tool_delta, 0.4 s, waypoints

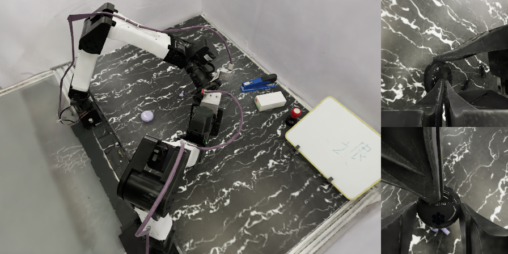R 64 747 516, 26 38 89, 96 1 -28, 50. L 67 725 533, 52 56 -64, -36 -54 -76, 0. Camera 831, 0 84 54, 100 0 0

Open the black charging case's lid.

R500500500500501500457 L487482507503500504500
